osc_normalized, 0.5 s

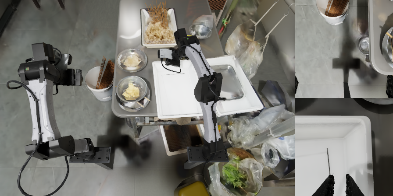R 508 -113 126, 21 40 -89, 97 -1 23, 15. L 273 348 307, 47 -2 -88, -1 -100 2, 94. Camera -164 10 952, 47 0 -88, 0 -100 0

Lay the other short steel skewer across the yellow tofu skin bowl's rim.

[0.061, -0.073, -0.093, -0.012, -0.020, 0.055, 0.66, 0.000, 0.000, 0.000, 0.000, 0.000, 0.000, -1.00]
